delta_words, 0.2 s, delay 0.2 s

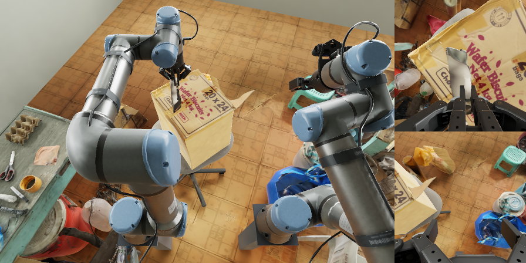R 357 631 530, -1 88 47, 100 1 -1, 87. L -104 768 692, -1 100 0, 100 1 6, 9. Camera 1173, -2 86 50, 100 2 0

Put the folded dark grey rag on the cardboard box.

L right 37 down 8 near 1 tipaway 0 close 9
